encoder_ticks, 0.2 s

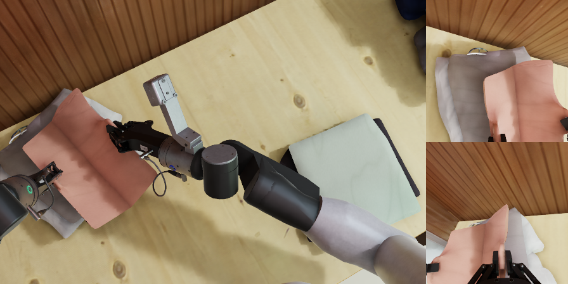R joints 15 15 -34 -99 59 27 -27, 534 25 142, 77 48 -42, 26 -83 -49, 10. L joints -61 51 67 -98 -144 30 62, 496 171 147, 35 -25 -90, 18 -93 33, 10. Camera 109 41 1092, 31 -17 -94, -48 -88 0
2215,2218,1659,920,2724,2357,1745,10,1356,2632,2806,928,406,2384,2758,10

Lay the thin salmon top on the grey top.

2257,2192,1638,972,2705,2360,1743,0,1351,2611,2803,978,419,2415,2754,0
